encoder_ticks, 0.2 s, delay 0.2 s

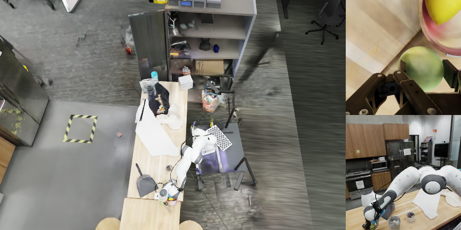R joints 54 48 -8 -84 8 137 12, 497 550 52, 5 8 -100, -52 85 4, 53. Camera 425 956 2787, -5 -46 -89, -99 11 -1
2663,2590,1955,1089,2140,3608,2181,53

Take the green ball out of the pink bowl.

2667,2630,1949,1129,2142,3613,2201,13
